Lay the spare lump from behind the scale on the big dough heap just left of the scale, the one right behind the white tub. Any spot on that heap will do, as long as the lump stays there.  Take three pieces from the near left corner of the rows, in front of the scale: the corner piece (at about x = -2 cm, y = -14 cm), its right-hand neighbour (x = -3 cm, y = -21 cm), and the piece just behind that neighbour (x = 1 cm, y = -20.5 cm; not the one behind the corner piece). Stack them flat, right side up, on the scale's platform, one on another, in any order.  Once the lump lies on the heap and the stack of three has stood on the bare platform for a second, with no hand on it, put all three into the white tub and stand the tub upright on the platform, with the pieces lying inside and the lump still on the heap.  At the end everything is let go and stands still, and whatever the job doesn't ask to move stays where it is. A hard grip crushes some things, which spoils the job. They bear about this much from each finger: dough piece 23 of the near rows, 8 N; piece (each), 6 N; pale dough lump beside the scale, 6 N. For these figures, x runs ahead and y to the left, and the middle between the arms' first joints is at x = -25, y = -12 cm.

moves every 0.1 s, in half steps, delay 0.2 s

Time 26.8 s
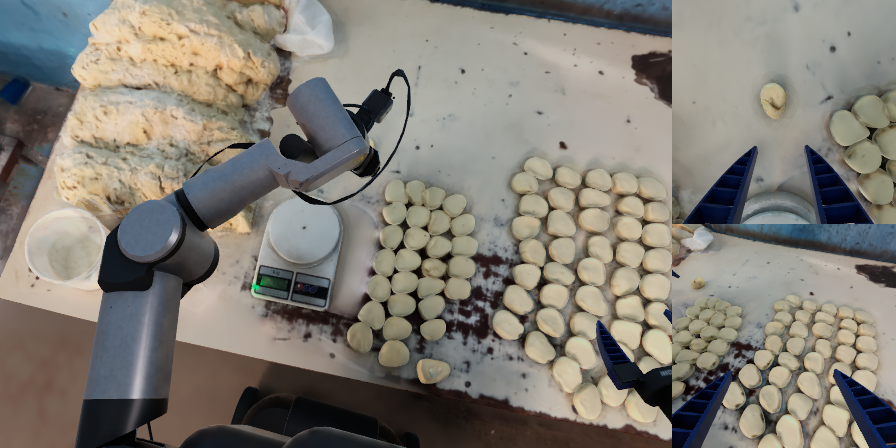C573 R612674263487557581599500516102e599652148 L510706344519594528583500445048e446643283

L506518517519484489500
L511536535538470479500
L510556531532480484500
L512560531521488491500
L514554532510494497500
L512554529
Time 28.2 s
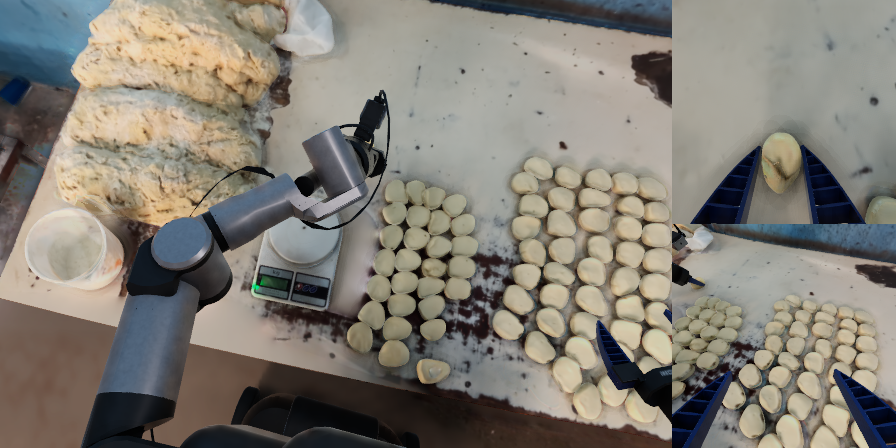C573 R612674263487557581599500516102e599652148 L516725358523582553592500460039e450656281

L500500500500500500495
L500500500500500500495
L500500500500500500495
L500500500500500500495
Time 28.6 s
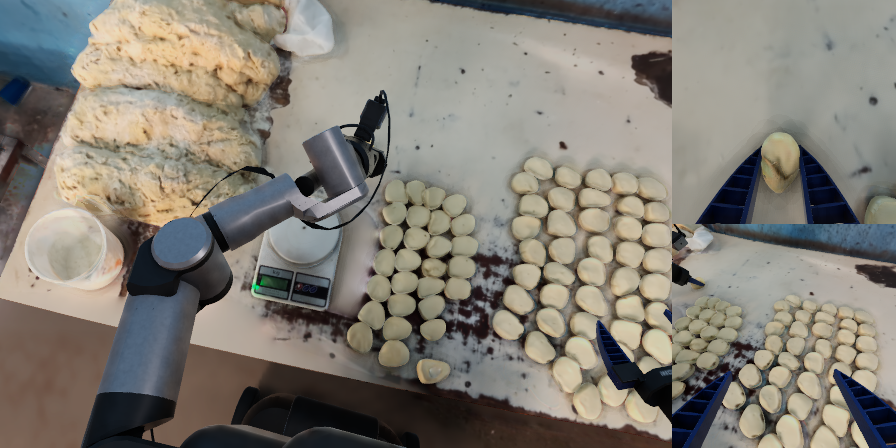C573 R612674263487557581599500516102e599652148 L516725358523582553592500460033e450656281

L500478500500500500495
L500456500500500500495
L498426502500500498495
L496412501500500498495
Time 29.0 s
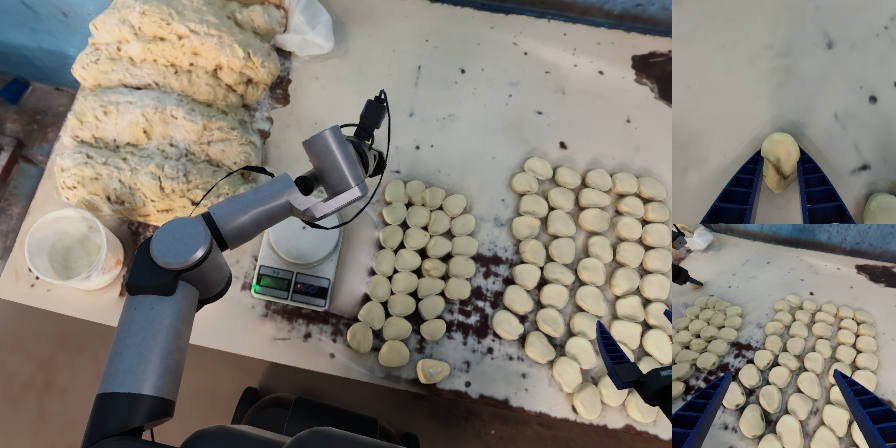C573 R612674263487557581599500516102e599652148 L515723358522582552592500460029e449655281

L490422501502500500509
L490440497
L494470497
L500488500
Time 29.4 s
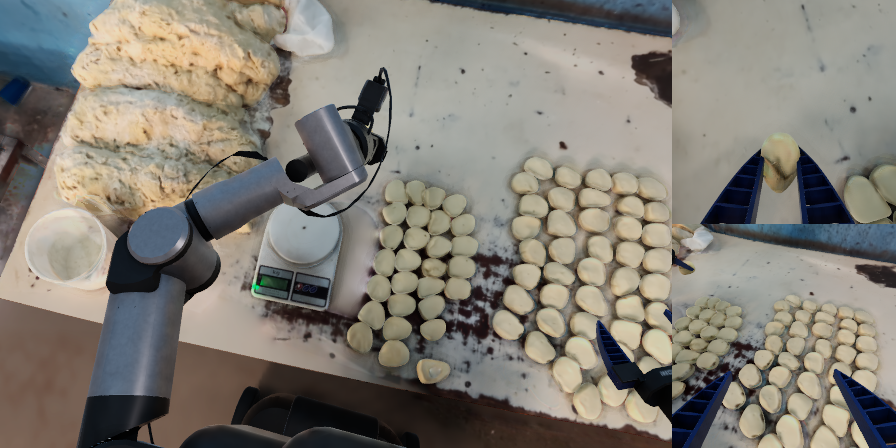C573 R612674263487557581599500516102e599652148 L514708358523582552592500461028e446649283

hold
hold
L479488495
L454476490500504500500
L411464485
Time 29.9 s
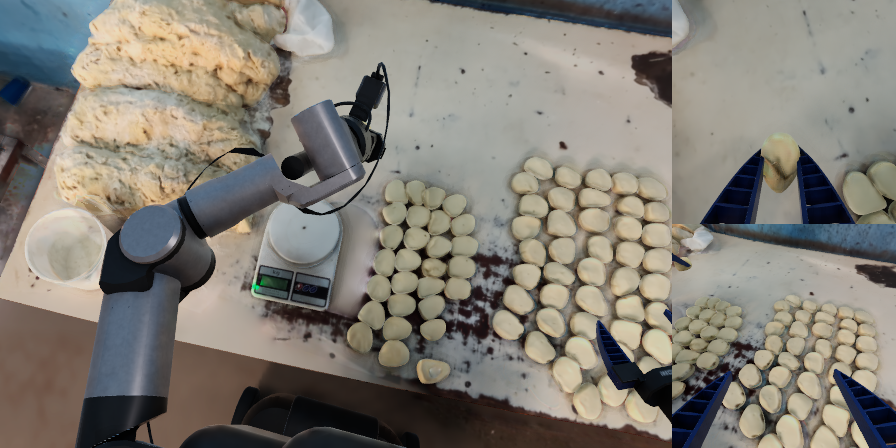C573 R612674263487557581599500516102e599652148 L513705357523582553592500460029e442647283

L386456479500504500500
L372456475500506500500
L369460473500506500500
L365466473500506500500
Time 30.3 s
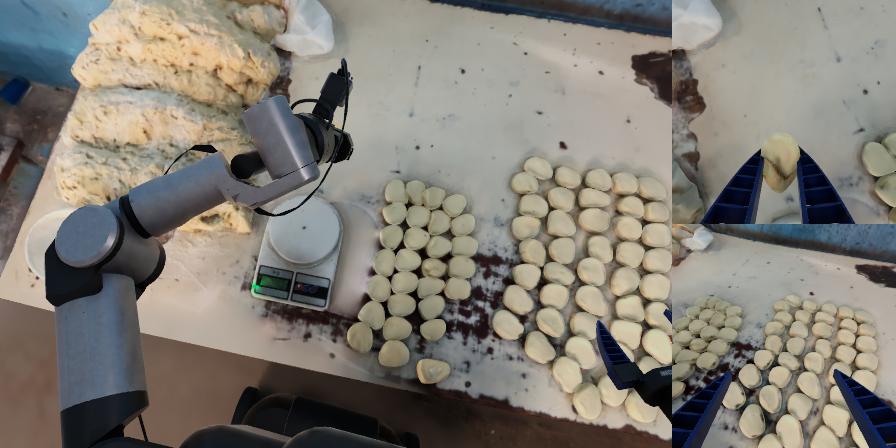C573 R612674263487557581599500516102e599652148 L495697353525582552590500457029e424643281

L365468473500506500500
L361476472500504500500
L361482472500504500500e403474420
L359488472500504500500e414470415
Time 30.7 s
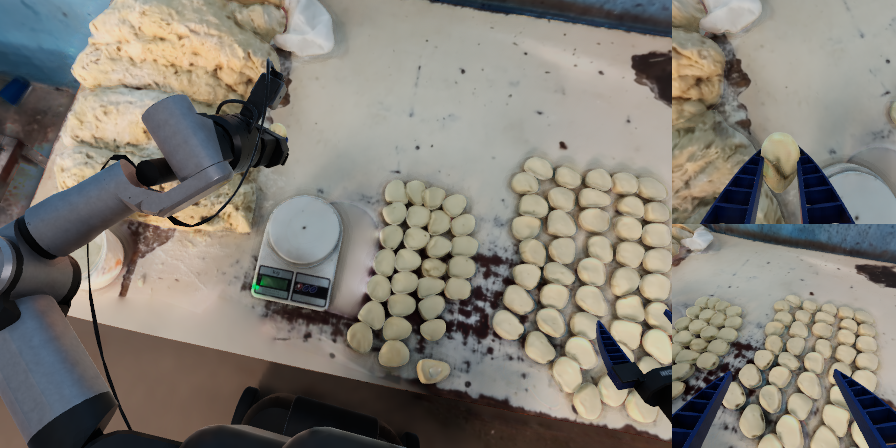C573 R612674263487557581599500516102e599652148 L469690348528582550588499452029e400637271

L361492472500504500500
L357496470500504502500
L357498470500504502500
L359508474
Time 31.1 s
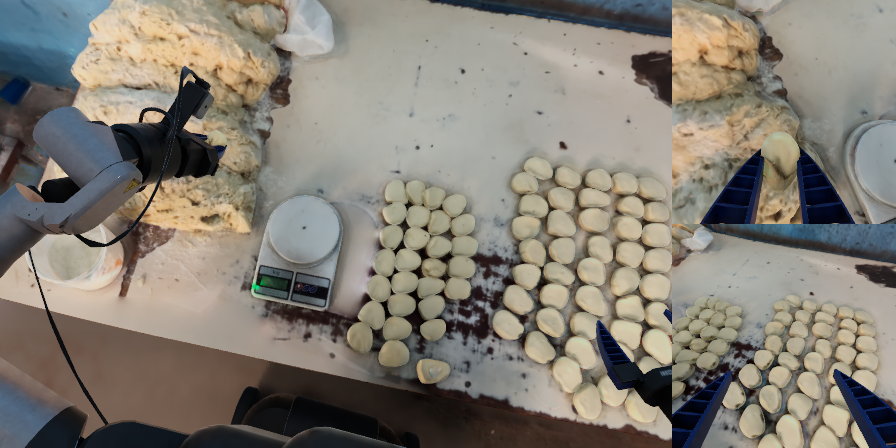C573 R612674263487557581599500516102e599652148 L442688341531582549585499448029e384628254

L362520476500500500500
L399542481
L430556487
L475552491
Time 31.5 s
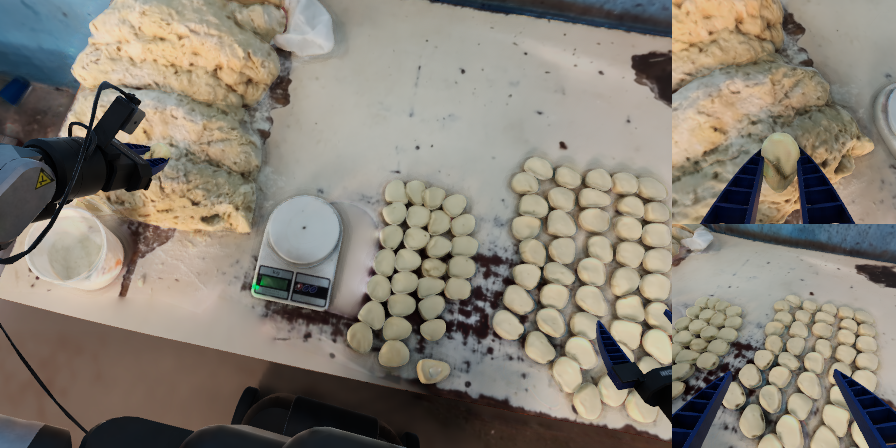C573 R612674263487557581599500516102e599652148 L417689336533581548583500444029e379616241

L486542498
L496524501498500500522
L496512501498500502522
L496504501500500502514
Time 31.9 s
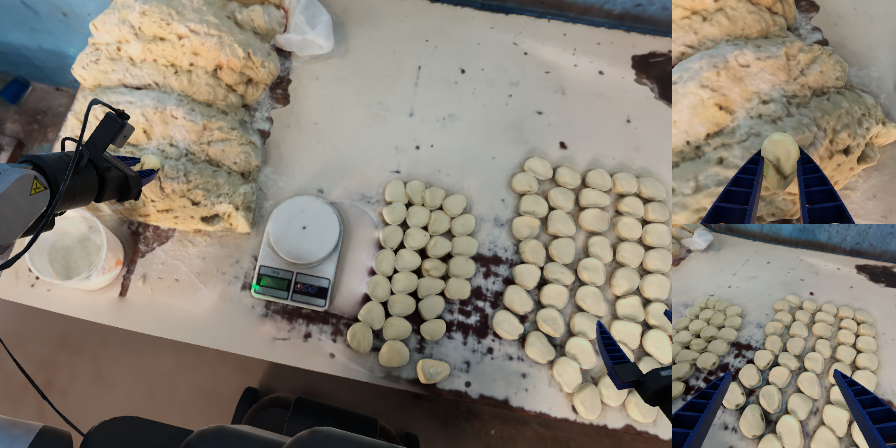C573 R612674263487557581599500516102e599652148 L411698335532582548584499445032e379617241

hold
hold
hold
hold
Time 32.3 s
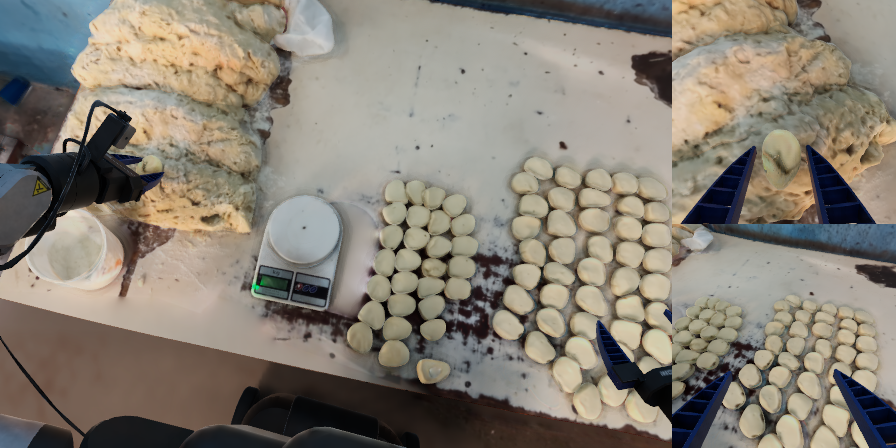C573 R612674263487557581599500516102e599652148 L411699335532582548584500445050e379617241

L498478500500502500500
L500456500500504500500
L519448489497518504500
L539452477493534507500
L573468454491552509500
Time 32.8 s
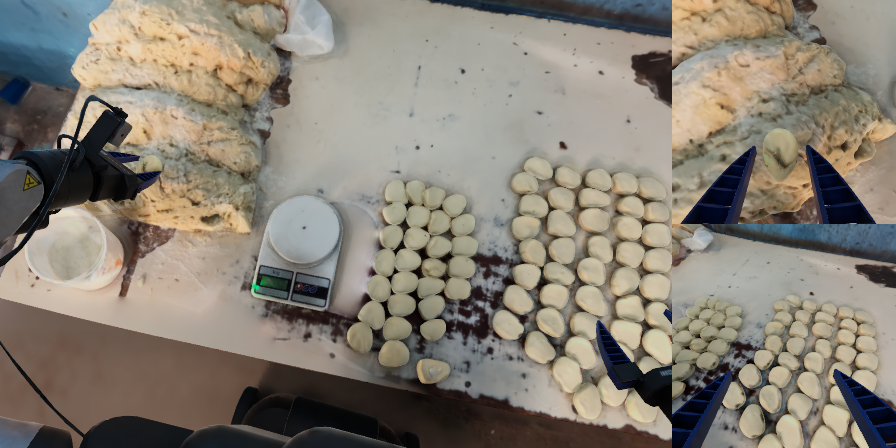C573 R612674263487557581599500516102e599652148 L412694334533583545581499442050e379616241

L595480439491562511500
L612494429490568513500
L614500428492570515500
L616504428494572517505
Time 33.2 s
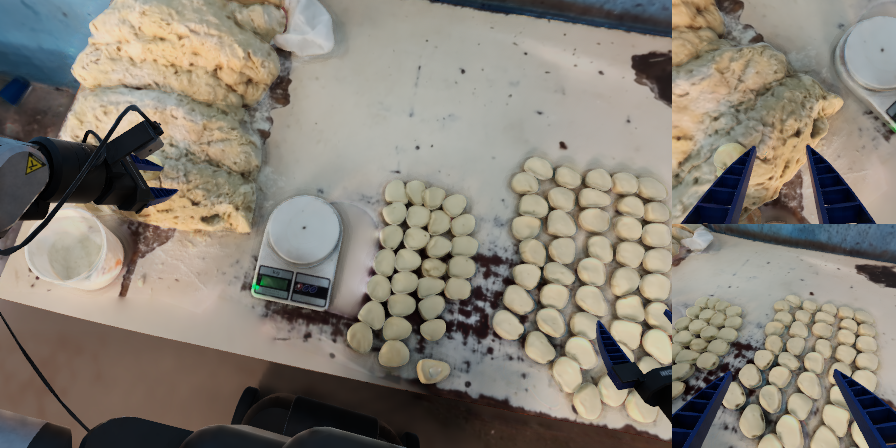C573 R612674263487557581599500516102e599652148 L426690323539589525554500416050e380619244

L616504428496572517505
L616506428500572516505
L613510427502572518500
L611516425505572520500
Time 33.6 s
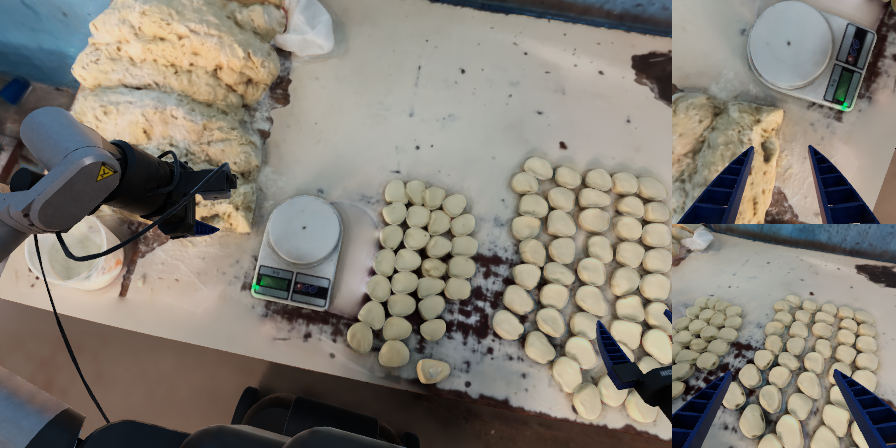C573 R612674263487557581599500516102e599652148 L448691307534594501507499400055e385629256

L611516425507572519500
L609518425506570511500
L607520425505566507500
L605524426503564504500
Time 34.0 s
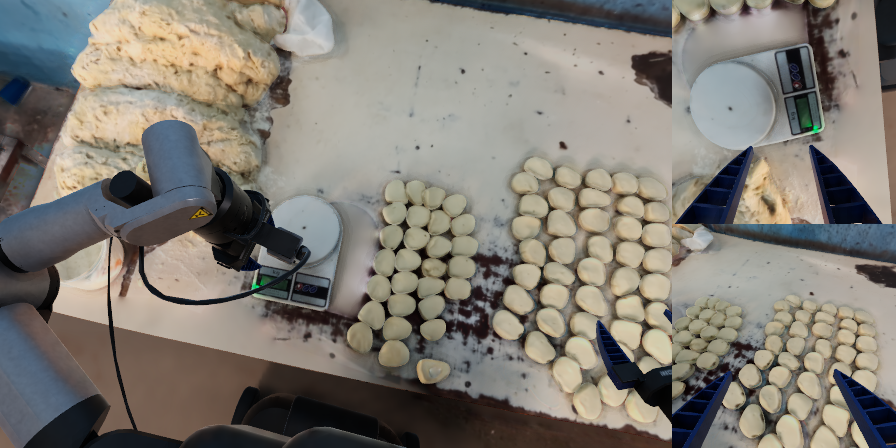C573 R612674263487557581599500516102e599652148 L471695292520598491457500410056e400634271

L607524425500564502500
L605526426500562500506
L605526428500562500506
L605528428500562502505e631496517
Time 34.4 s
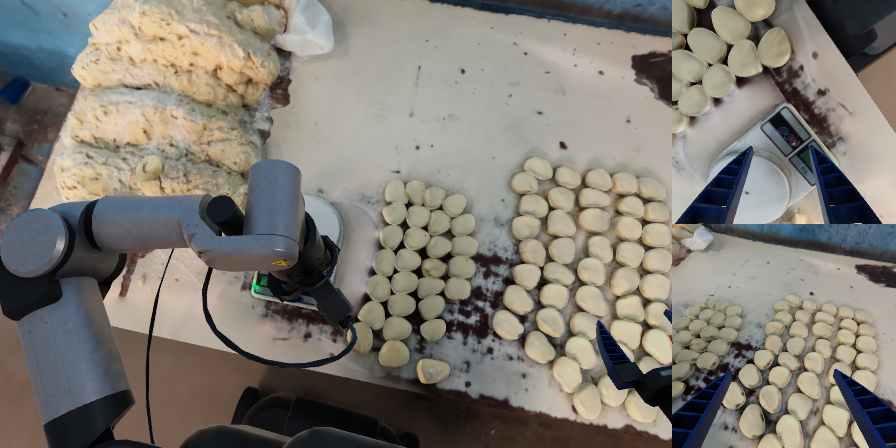C573 R612674263487557581599500516102e599652148 L492700277512598485421500438058e420636281

L605530428500562502500e638490504
L600530432500558502500
L594528435500554500500
L572522452502540500500
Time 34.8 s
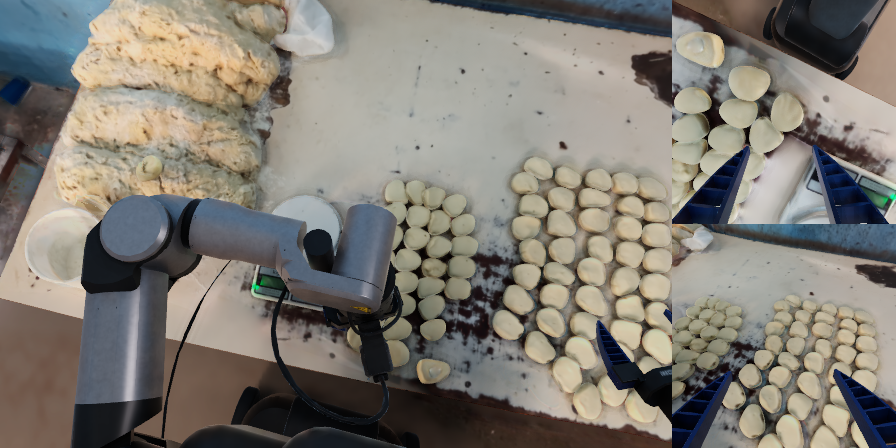C573 R612674263487557581599500516102e599652148 L514705262504598481402500479063e446637283

L550516465502528502500e568480479
L522508487500512502500e535476487
L506502499
L499500504
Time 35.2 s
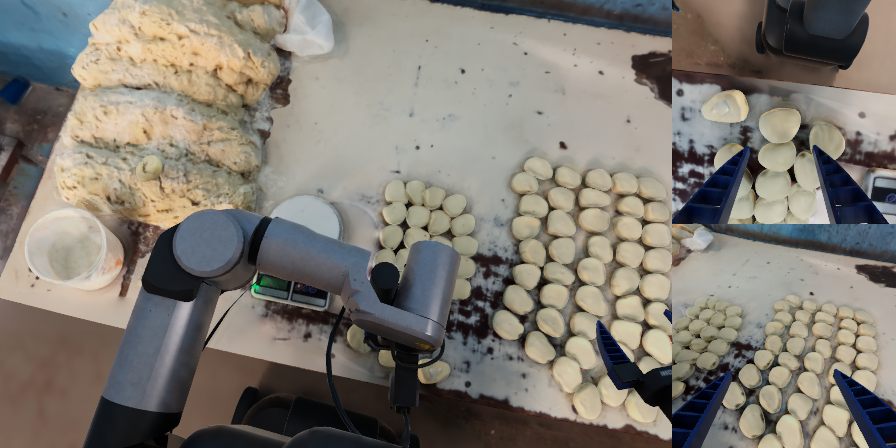C573 R612674263487557581599500516102e599652148 L527709252499598480400500505063e463637280

hold
hold
L502524498
L501548494
L498560488
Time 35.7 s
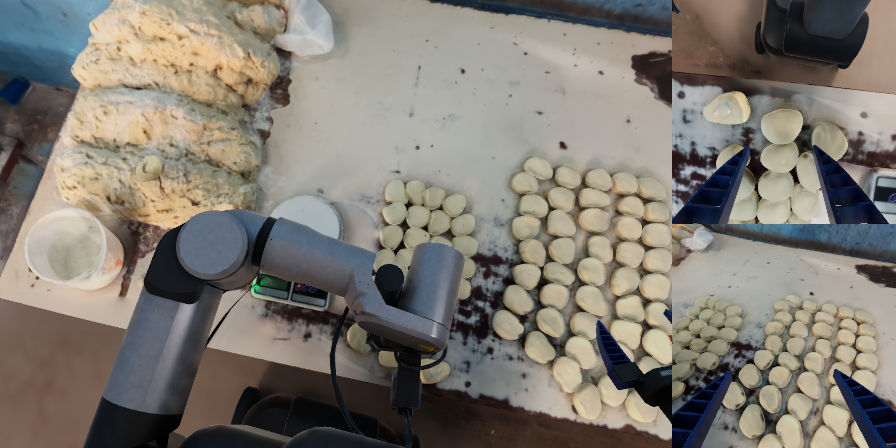C573 R612674263487557581599500516102e599652148 L527710252499598481400500506063e465636279

L498556486e510500497
L498550486500502500495e512490496
L495546495502502502495
L497528494500502502495
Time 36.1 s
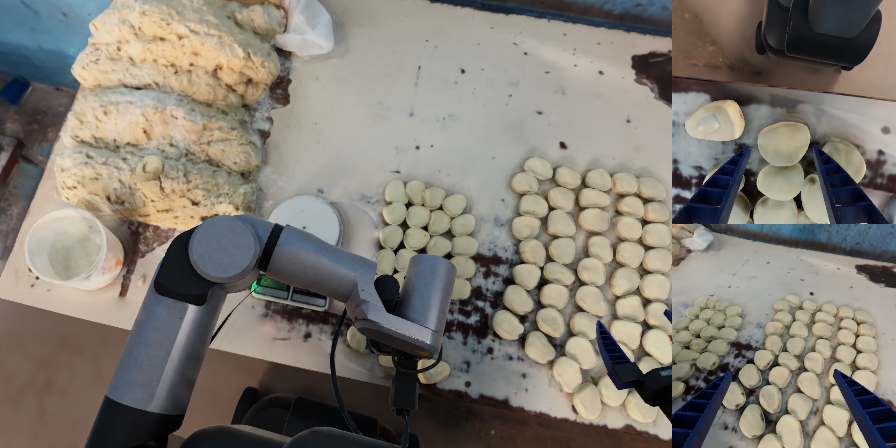C573 R612674263487557581599500516102e599652148 L528721250499598480400500505063e466639279

L499510496500500500495
L500500500500500500495
L500500498500500500495
L500502498500500500495
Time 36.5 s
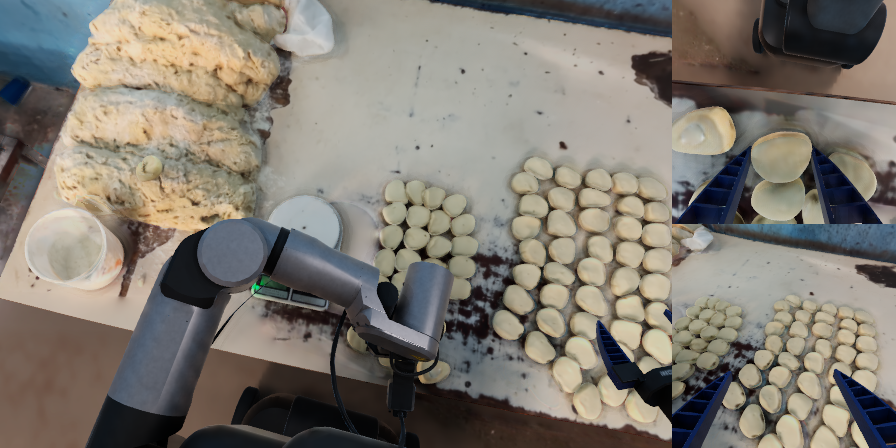C573 R612674263487557581599500516102e599652148 L527725250499598481400500506056e467639278

L500502500500500500495
L500500500500500500495
L500500500500500500495
L500468500500500500495
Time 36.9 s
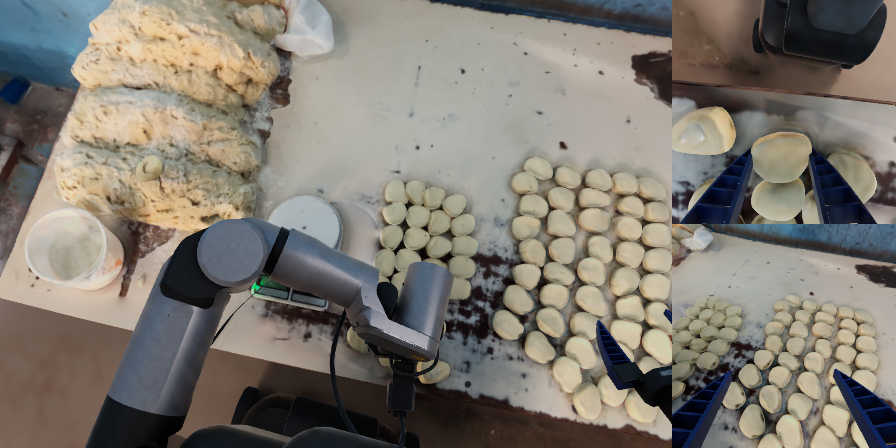C573 R612674263487557581599500516102e599652148 L527725250499598481400500506051e467639278

L498434502500500500495
L499418508500500498495
L496422513502500498509e486432500
L495454509e494450497
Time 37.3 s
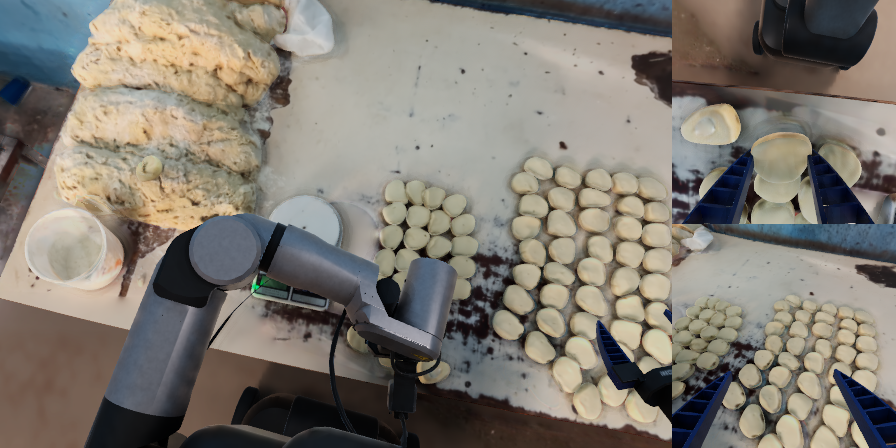C573 R612674263487557581599500516102e599652148 L526717250498598480400499506049e466635279

L499484506
hold
hold
hold
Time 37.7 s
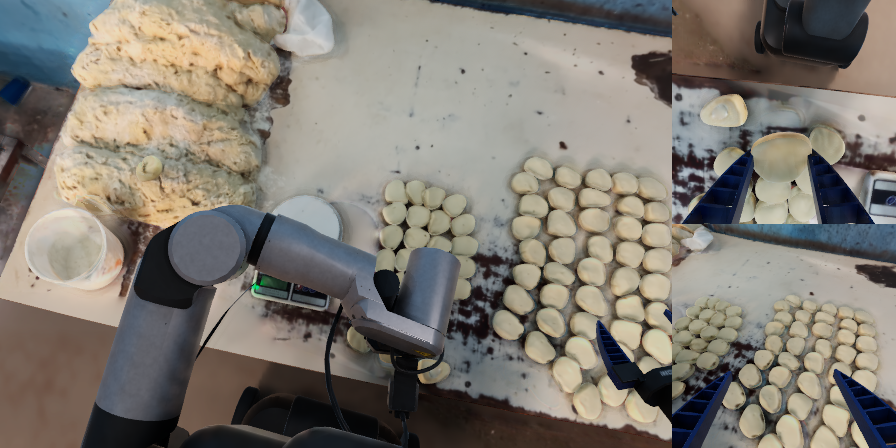C573 R612674263487557581599500516102e599652148 L526710251499598481400500505049e464628279

L486496518498490500500
L473492538498478500500
L451490569500458500500
L437488585500448500500e409470516
L426488599500442500500e400470509
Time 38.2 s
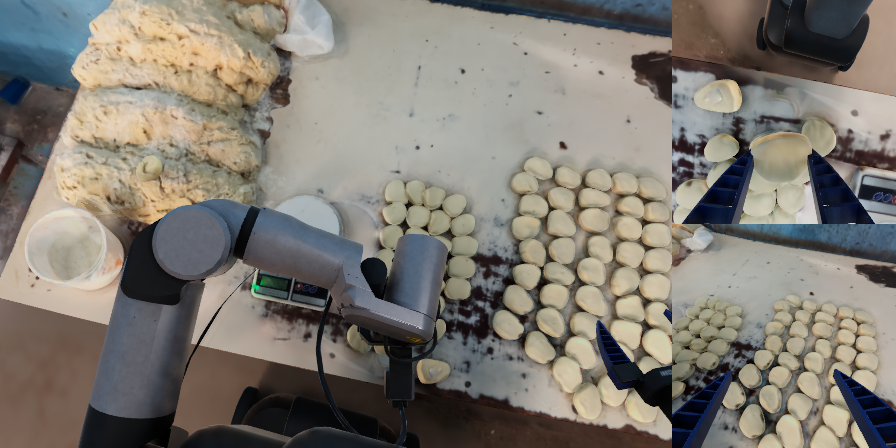C573 R612674263487557581599500516102e599652148 L522708257501598481400500494049e458627280

L423486603500440502500
L423490603500438500500
L423494603500438500500
L421500605500438500500
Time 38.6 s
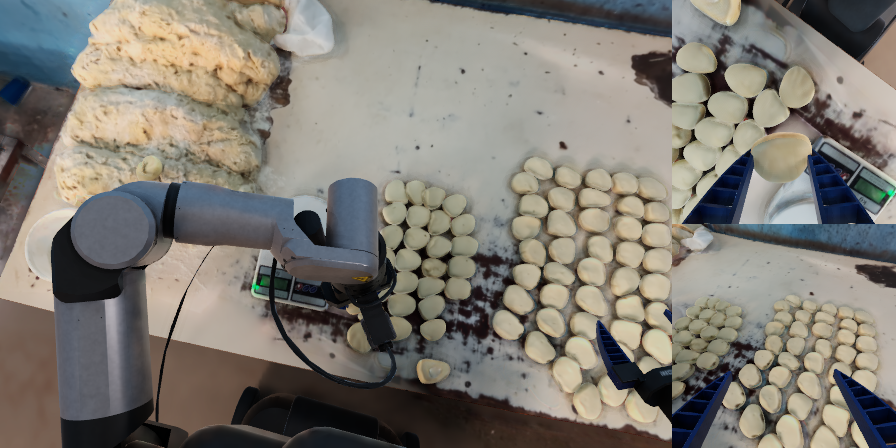C573 R612674263487557581599500516102e599652148 L508706276509598483411500454049e439622282

L423502605500438500500
L425508601500440500500
L428512596500442500500
L449530569498460500500
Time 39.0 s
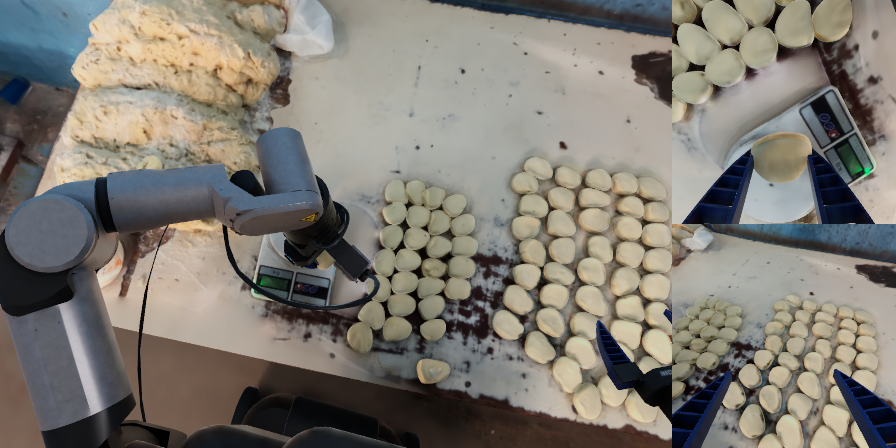C573 R612674263487557581599500516102e599652148 L493706297515598488439500421049e424622281

L467542543498478500500
L486542516500492500500
L493536507
L500522500500500500517
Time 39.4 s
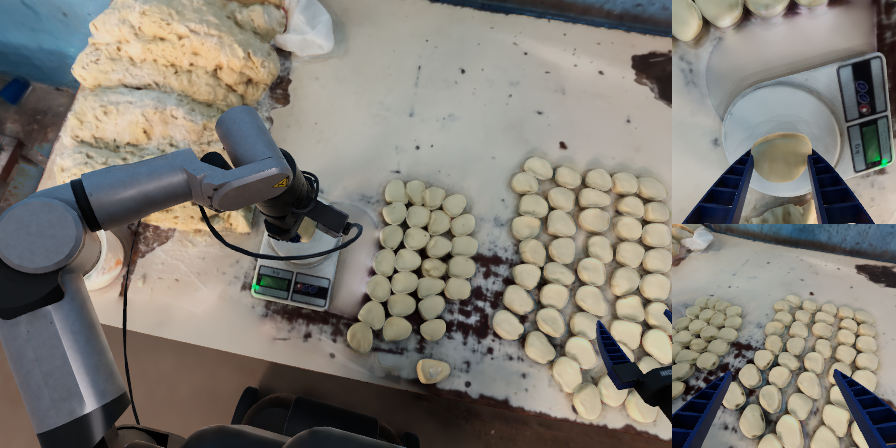C573 R612674263487557581599500516102e599652148 L484711309518598492460500408049e420625280

L500510498498500500517
L500502502500500500511
hold
hold
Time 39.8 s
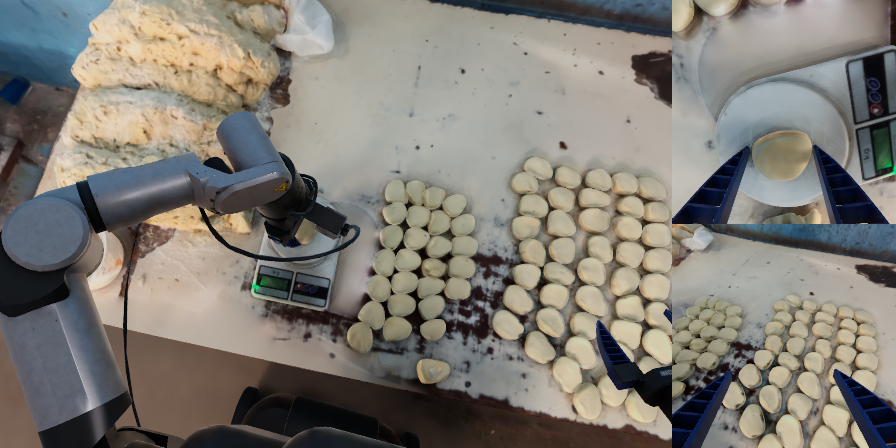C573 R612674263487557581599500516102e599652148 L484715310518598492460500408064e420627280

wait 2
L500478498500504500500
L502454498500506500500
L519448473500526500500
L535456445500544500500
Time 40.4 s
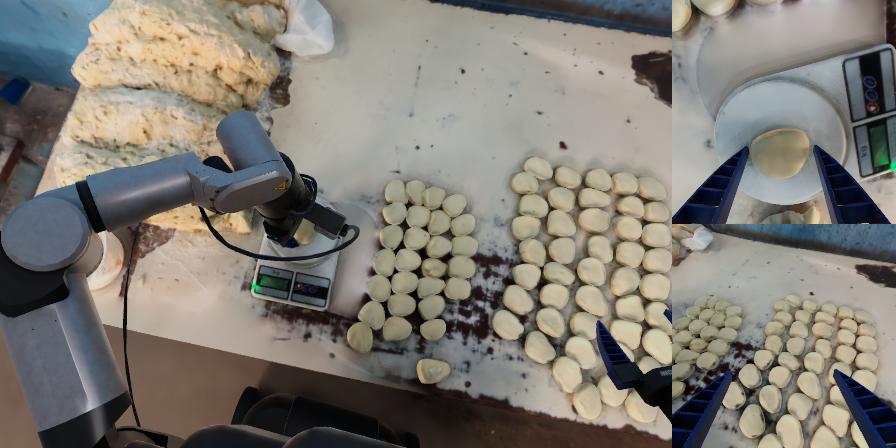C573 R612674263487557581599500516102e599652148 L483713309517598491459499409065e420626280

L556476406500562500500
L567488384502574498500
L572502373500580500500
L570508376500580500500
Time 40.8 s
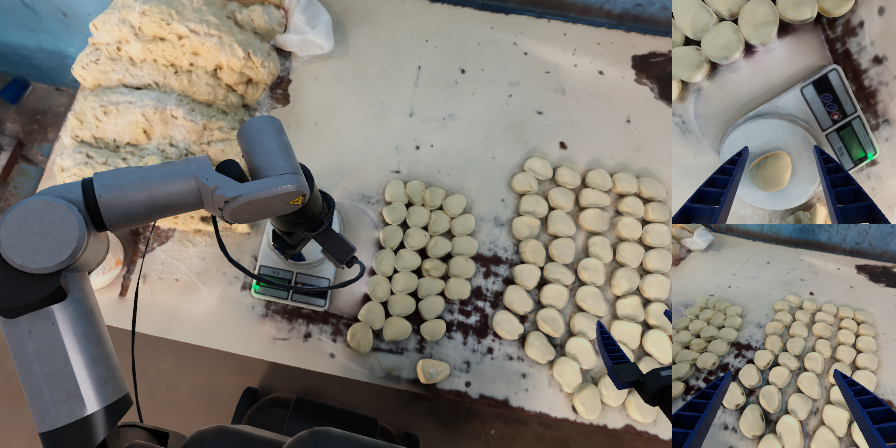C573 R612674263487557581599500516102e599652148 L491706296514598486430500428065e424623280

L569512380500578500500
L565510384500574500500
L551508411500556500500
L536504435500542500500
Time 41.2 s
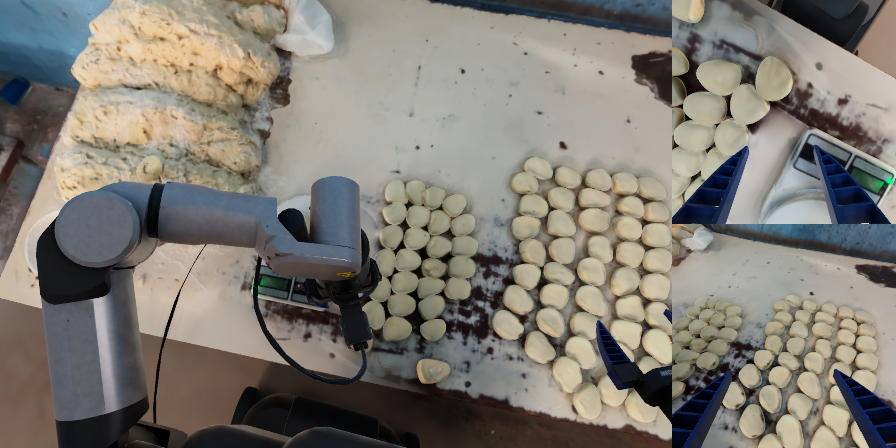C573 R612674263487557581599500516102e599652148 L505709271504598481403500476065e438624282

L516502472502522500500
L507498491502506500500
hold
hold
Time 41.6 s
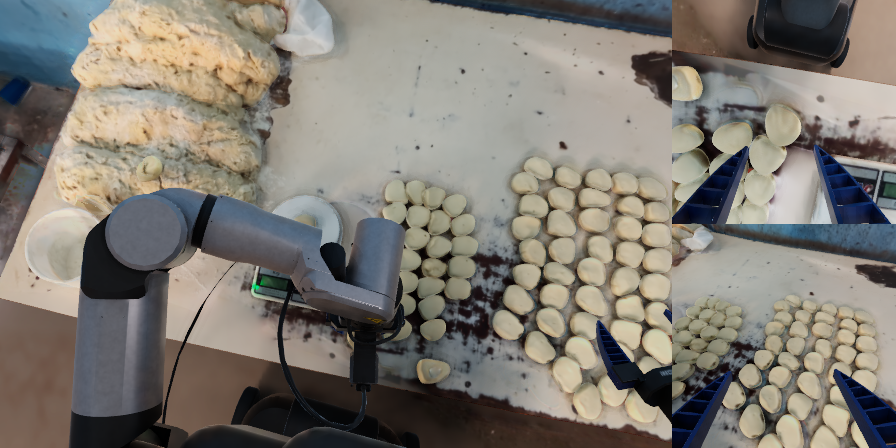C573 R612674263487557581599500516102e599652148 L511710260500598481400500500065e449625282

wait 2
L497522494500500500495
L497546490500500500495
L494560485498500502495
L496558484
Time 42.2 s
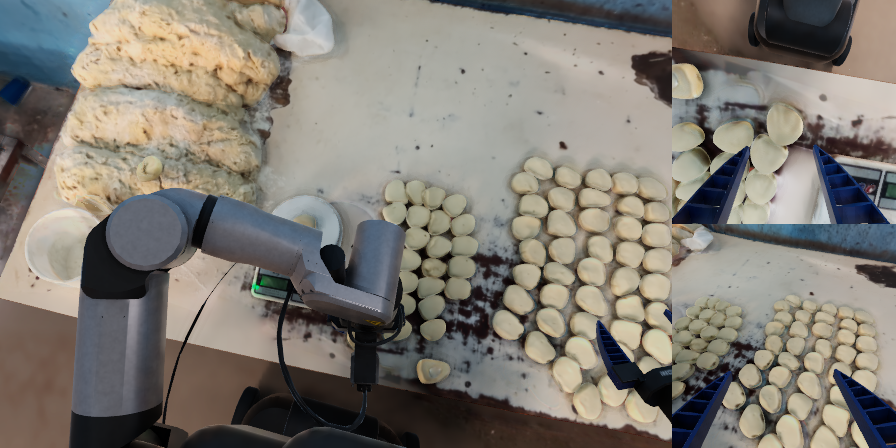C573 R612674263487557581599500516102e599652148 L511712260500598482400501500063e449626282

L498552486498500500495
L496548488500500500495
L497528492500500502495
L497510494498502502495
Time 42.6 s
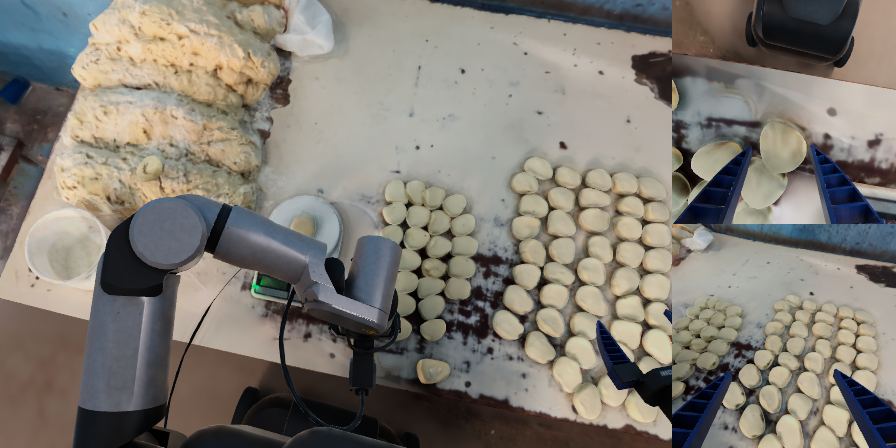C573 R612674263487557581599500516102e599652148 L511722258500598481400500500057e451631283

L500502500498500500495
L498502502500500500495
L498502500500500500495
L498502500500500500495
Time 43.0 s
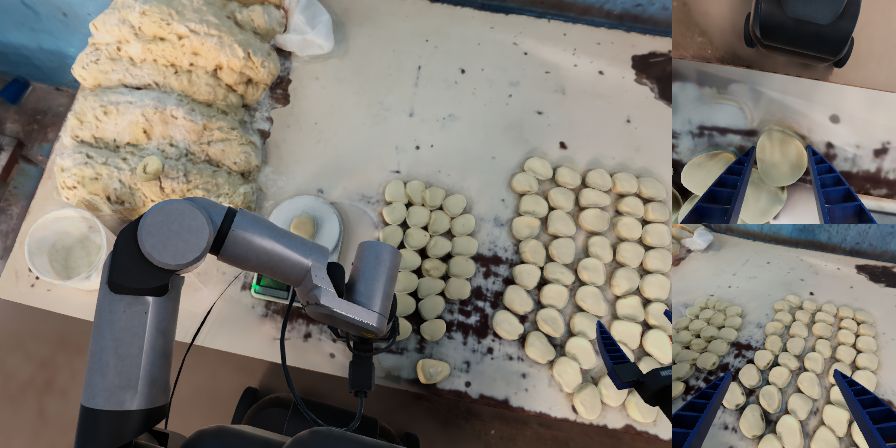C573 R612674263487557581599500516102e599652148 L511725257500598481400500501050e451633283

L500500500500500500495
L500500500500500500495
L500482500500500500495
L500462500500500500495
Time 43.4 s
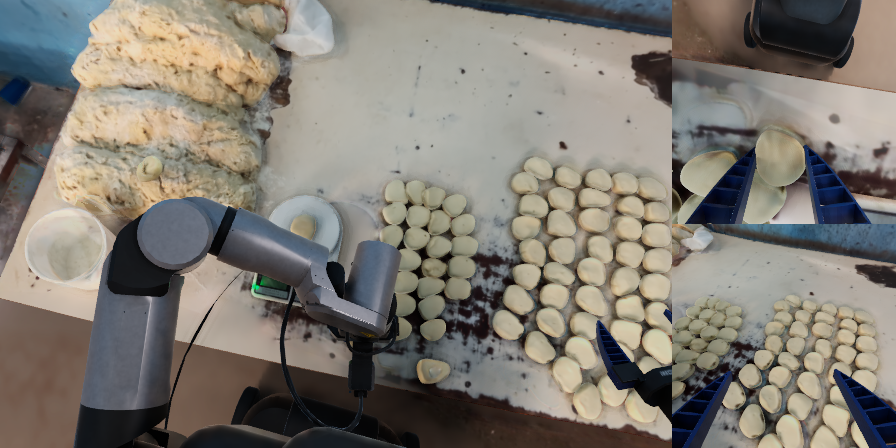C573 R612674263487557581599500516102e599652148 L511725257500598481400500501045e451632283

L501436504500500500495
L499422508502500500495
L498432512502500498495
L497450510502502498509
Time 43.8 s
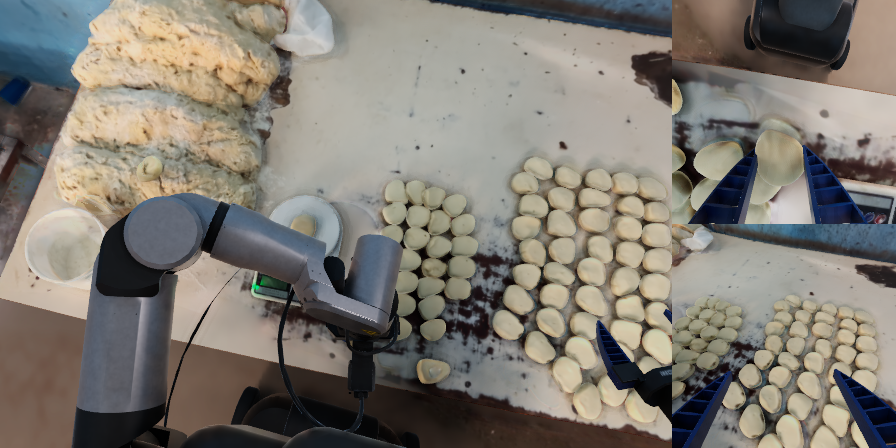C573 R612674263487557581599500516102e599652148 L510716257499598480400499500042e450628283

L497474506
L500490502
hold
hold
